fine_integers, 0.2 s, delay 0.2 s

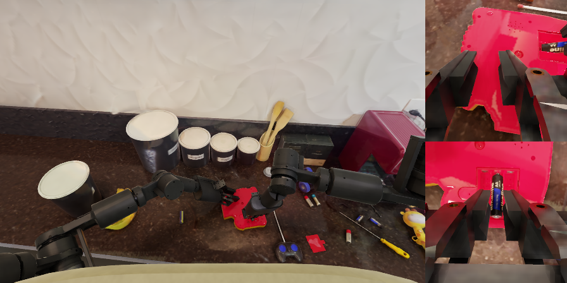R 487 -150 50, 28 5 -96, 16 -99 0, 13. L 574 -86 47, 24 -72 -65, -95 -31 0, 22. Base. Camera 115 1 779, 73 0 -68, 0 -100 0
48735,-14975,5021,-30749,-2462,-4455,1290,57411,-8601,4740,20073,-14486,9272,2180,0,0,0

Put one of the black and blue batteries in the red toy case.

48699,-15007,4877,-30749,-2473,-4460,2324,57200,-8571,4482,20135,-14639,9164,2095,-2,-5,-6
